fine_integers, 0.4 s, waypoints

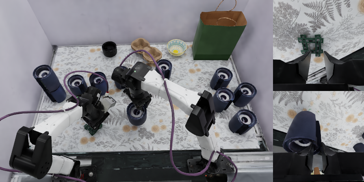R 237 -21 174, 20 -4 -98, 49 -86 13, 18. L 220 211 53, 19 -16 -97, -73 -68 -3, 35. Camera -178 11 952, 54 -1 -84, -6 -100 -3
23733,-2085,17389,29315,7960,2758,1818,21990,21105,5343,27902,-12217,3680,3457

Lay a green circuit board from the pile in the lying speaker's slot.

23707,-2119,17391,29315,7960,2758,0,21899,20986,3195,27919,-12323,2707,3482
